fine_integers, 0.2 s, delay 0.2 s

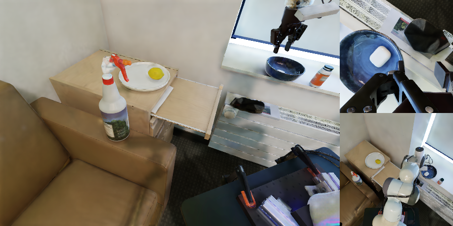R 558 -300 213, -7 -17 -98, 16 97 -18, 50. Camera 62 417 484, 66 -28 -70, -33 -94 7
55846,-29982,21324,-2599,-30657,2776,4980

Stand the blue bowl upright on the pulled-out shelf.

58497,-32625,20132,-2509,-30864,2614,4994
